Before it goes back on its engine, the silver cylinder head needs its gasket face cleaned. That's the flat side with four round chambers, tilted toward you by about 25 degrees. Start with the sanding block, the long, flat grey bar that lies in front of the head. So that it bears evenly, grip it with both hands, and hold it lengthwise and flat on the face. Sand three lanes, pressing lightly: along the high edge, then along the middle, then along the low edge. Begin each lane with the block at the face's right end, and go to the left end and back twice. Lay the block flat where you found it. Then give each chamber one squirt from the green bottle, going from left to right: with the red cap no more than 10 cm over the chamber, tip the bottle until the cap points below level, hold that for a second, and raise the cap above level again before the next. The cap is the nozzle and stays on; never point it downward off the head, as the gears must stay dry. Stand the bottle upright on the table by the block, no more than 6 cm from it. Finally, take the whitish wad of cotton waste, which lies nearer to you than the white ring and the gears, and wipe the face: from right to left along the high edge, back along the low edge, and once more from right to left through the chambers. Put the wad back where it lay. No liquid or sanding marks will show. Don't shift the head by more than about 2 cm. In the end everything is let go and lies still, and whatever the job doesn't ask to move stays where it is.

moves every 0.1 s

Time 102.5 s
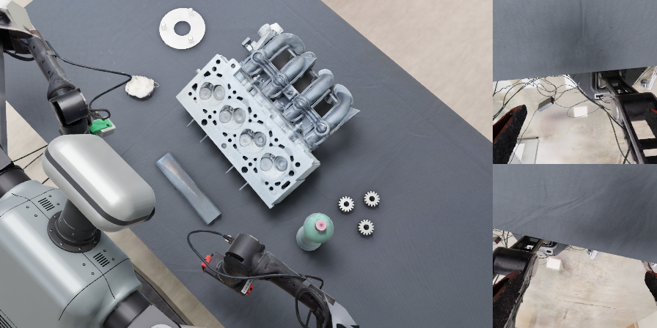C575 R491826259480596481584507446095 L402823338489598482564493423095

R499501504503497500500 L504502500500504497500
R498503507506494500500 L509503501500508494500
R496505514511489500500 L517506502500514488500
R493507518514486501500 L522508501499519484500
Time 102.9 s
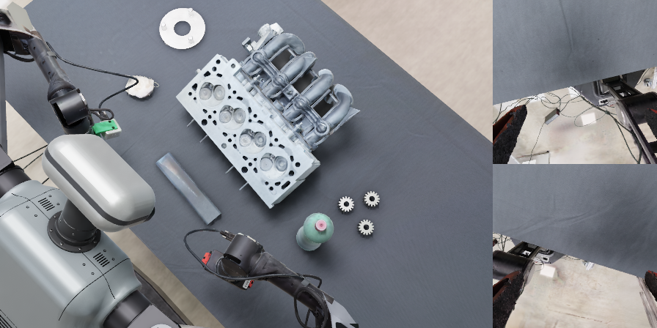C575 R492827263483598488588510454095 L406824338495598483553488416095

R490509522517482501500 L525509501499522482500
R489510525519479501500 L527511503499523481500
R488510526520479502500 L528512504499524481500
R489510525520479502500 L528512504499523481500
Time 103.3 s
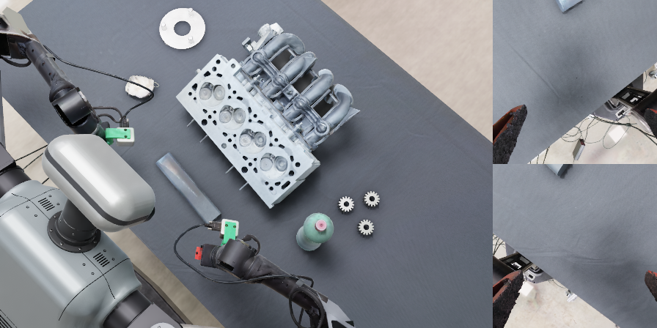C575 R489830274483598510597519486095 L418828338516596479513476404095

R489510524520480501495 L528511504499523480495
R491511524520480501495 L527512505499523480495
R491511524520480501495 L527512506500523480495
R494512524519482501500 L528512506500523481500
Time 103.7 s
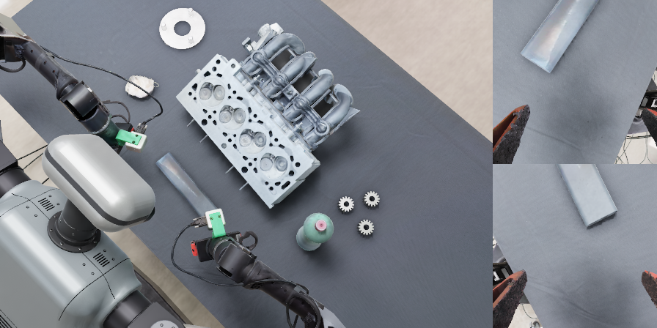C575 R484833288474590536594517528089 L432833339536587466464479409090

R493512524519481501500 L528512505499524481500
R494513524519481501500 L528512504499524481500
R495512521517484501500 L526511503499521483500
R496511518515487501500 L524510501498519484500
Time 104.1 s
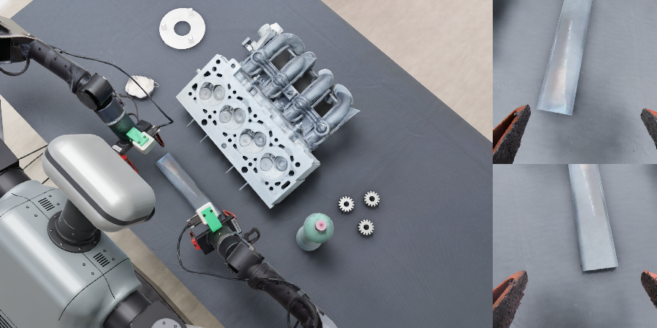C575 R481837298461577550582505556089 L443837341544576451431493428090

R497508512510490500500 L519508501499514488500
R498507508507493500500 L514506501499510492500
R498504504504496501500 L507502499499506496500
R498503500 L503501500
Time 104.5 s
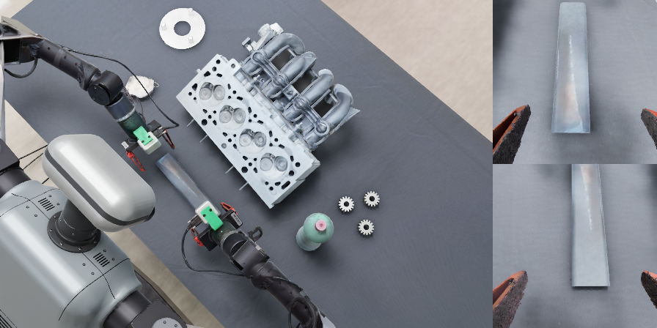C575 R481838302457573553577499564089 L447838341544571445423499437090

R498502499
R498501499
R499501499
R499501499
R499501498
hold
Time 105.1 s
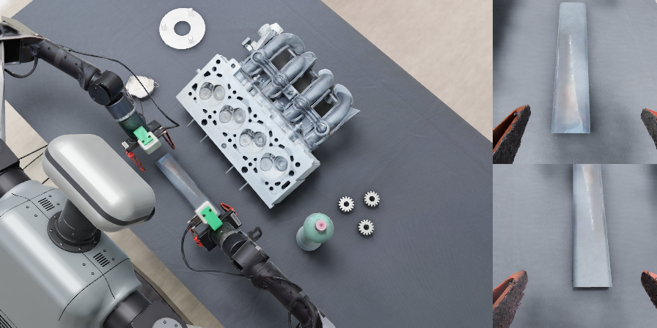C575 R481838302456573553577500564089 L447838341544571445423499437090

hold
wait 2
R497504506 L504505498
R495508512 L508509496500499500500
R491515522 L515517491500499500495
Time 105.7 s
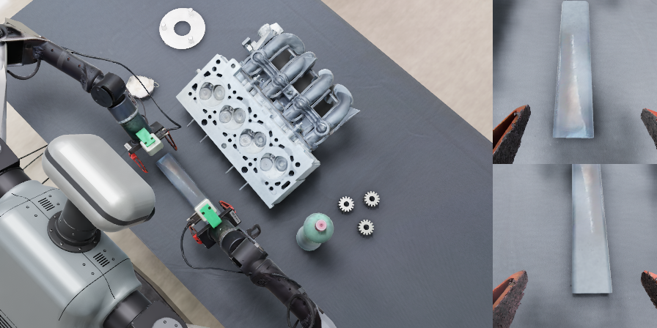C575 R480841304456572553577500564089 L450841341545571445423499436089

R487519529500499500500 L520522488500499500495
R487524527500498500492 L517525488499499500493
R488526522500498500492 L512526490499500500495
R493526512500499500492 L505525495500500500493
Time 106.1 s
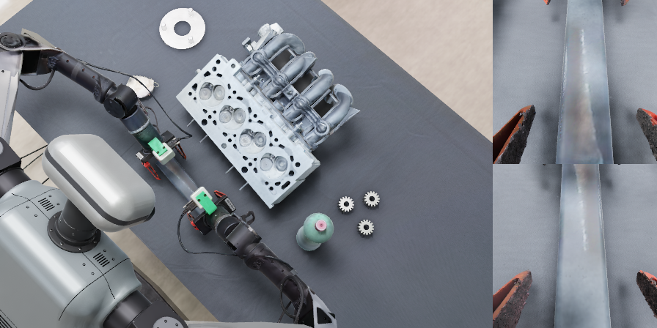C575 R476850313456573552576500565080 L455851337546571446424499435081

R495523505500500500495 L502522497500500500495
R498518501 L500516499
R499513501 L500511499
R499510502 L500508499
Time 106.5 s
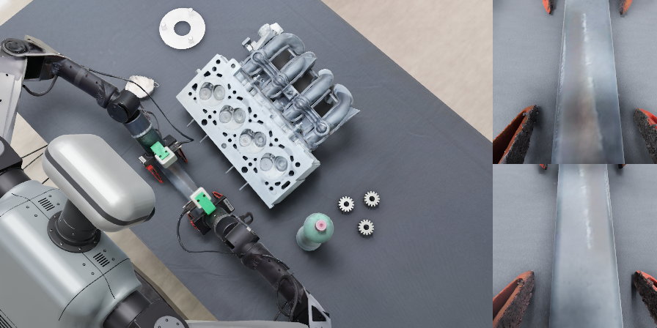C575 R475856314456573552576500565077 L456856337546570446424500435078

R500509501 L500508500
R501507500 L498508501
R503507498 L496508501
R503507498 L495508501
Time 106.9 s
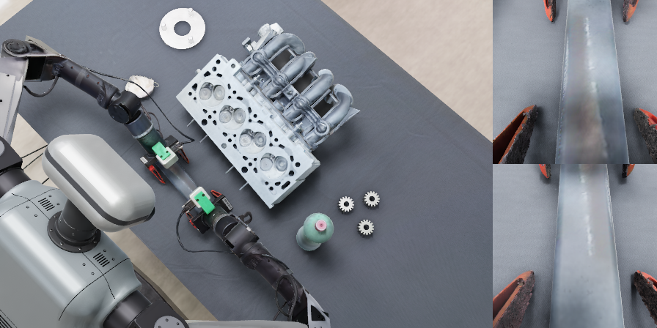C575 R475856315454571553576500565077 L457856337547569445424500435078

R503507498 L495507501
R503507498 L495508501
R503507498 L495508501
R503507498 L495508501
R503507498 L495507501
R503507498 L495507501
R503499498499500499487 L495499501501500502487
R504492498499500499487 L495491501501500502487
R503492498499500499493 L496492502501501502492
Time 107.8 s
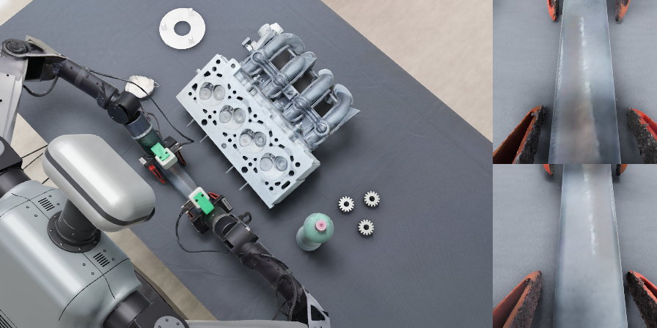C575 R475856314455572552576500565065 L456855336546570445424499435066

R504494500 L499495503
R501495501 L499499504
R501495502 L498500503
R501495502 L499500502
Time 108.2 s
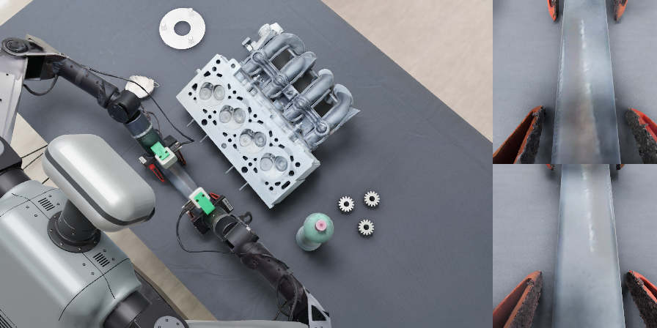C575 R475856314455573552576500565064 L456855336546570445424499435065

R501495502 L499499502
R501497501 L499499502
L499500502
hold
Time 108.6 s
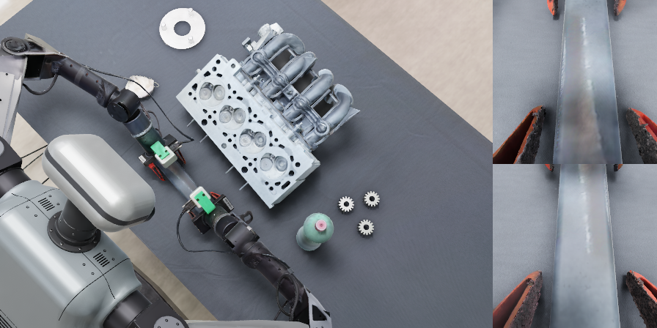C575 R475855314455573552576500565064 L456855337545571446424499435065

hold
hold
hold
R500500500500500500460 L500499499500500500460
R500500500500500500460 L500500500500500500460
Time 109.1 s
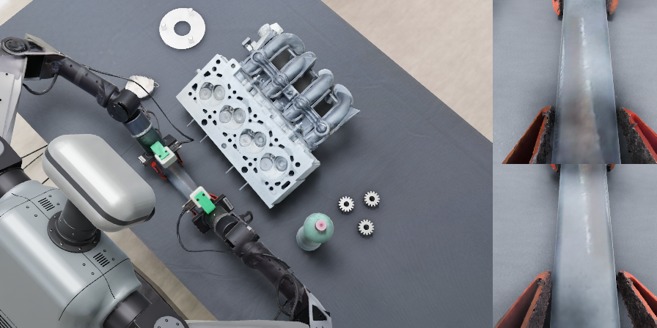C575 R475855314455573552576500565050 L456855337545571446424499435051

R500500500500500500460 L500500500500500500460
R500500500500500500460 L500500500500500500460
R500500500500500500460 L500500500500500500460
L500500500500500500460
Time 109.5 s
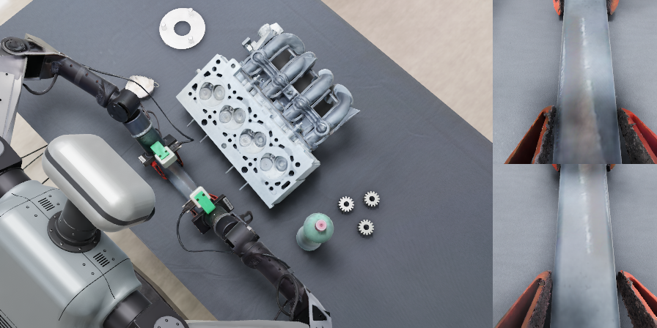C575 R475855314455573552576500565050 L456855337545571446424499435050

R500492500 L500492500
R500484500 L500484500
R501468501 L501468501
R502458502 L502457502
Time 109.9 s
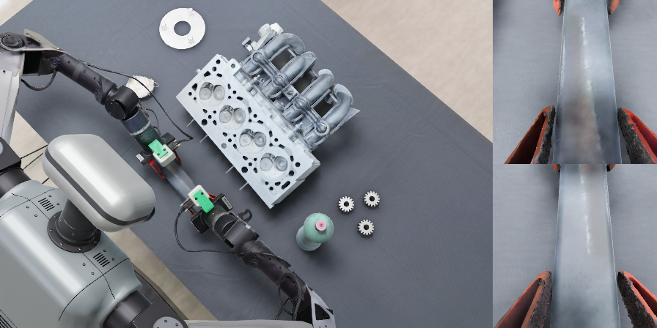C575 R475849314455573551576501565050 L455849336544571445424498435050

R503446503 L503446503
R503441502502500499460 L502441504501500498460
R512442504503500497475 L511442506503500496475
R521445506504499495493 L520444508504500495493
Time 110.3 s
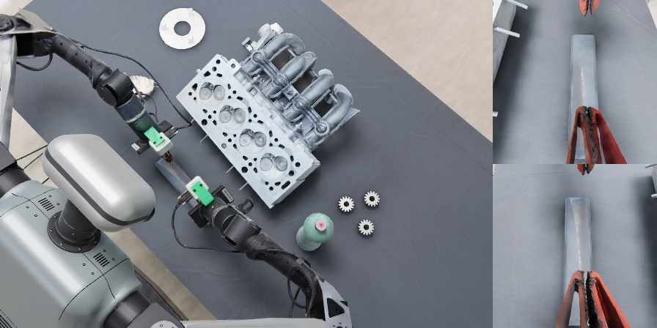C575 R477825315455572553576499565000 L458825338547570446424500435000

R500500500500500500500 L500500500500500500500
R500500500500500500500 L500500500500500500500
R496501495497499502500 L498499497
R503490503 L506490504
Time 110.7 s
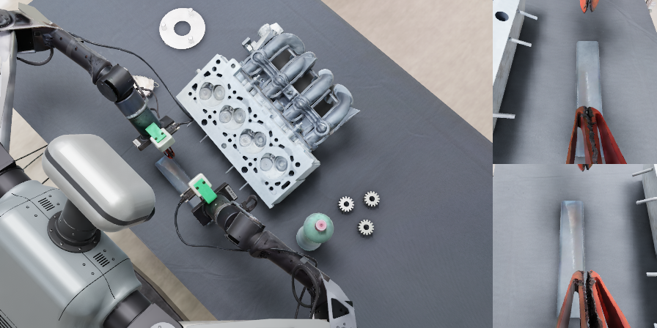C575 R478822315456573553576498565000 L459822339547571447424501434000

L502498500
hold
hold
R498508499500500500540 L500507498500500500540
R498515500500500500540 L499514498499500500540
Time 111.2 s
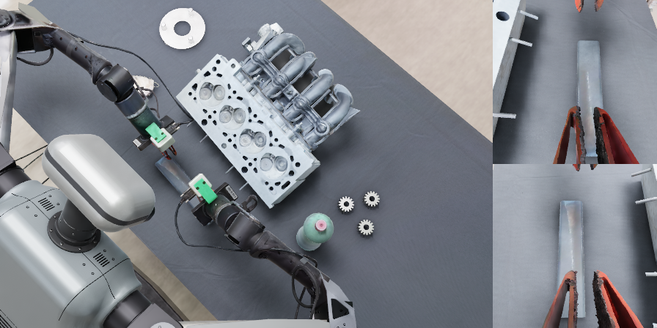C575 R478823315456573553576498565021 L458823338547571447424501435020

R496527499499500501540 L497525497499500500540
R496534500499500501540 L496533498500499500540
R494538499499499501536 L495537497499499501538
R493538499499499501521 L495537496499500501523
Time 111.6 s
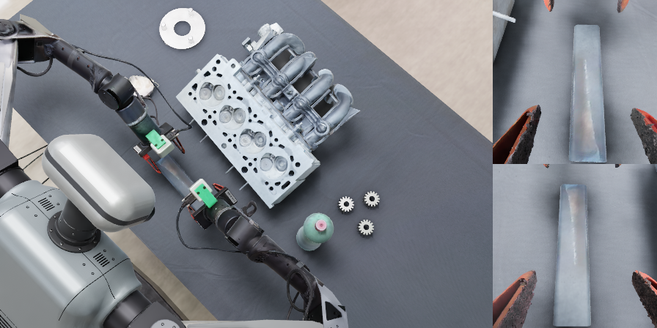C575 R478836314456573553575498566077 L456835338547571447425500434076

R493537499499500501506 L496537497499500500507
R493536499 L497536496
R494532500 L498532497
R496529500 L499527497
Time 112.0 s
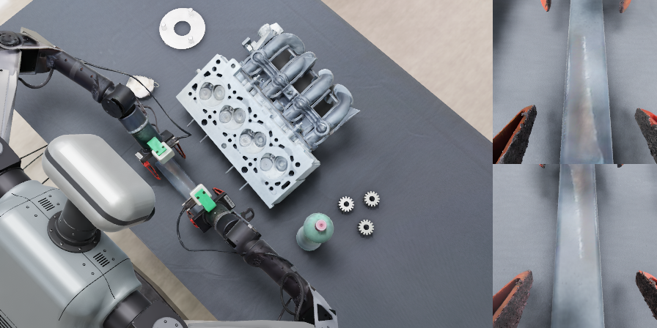C575 R476848314456573552575499566080 L455848337547570447425500434080

R497522500499500500492 L501520497500500500493
R497516500499500500492 L501515498500500500493
R497511501500499500492 L502510498500501500492
R498510501500499501495 L501509499500500500495
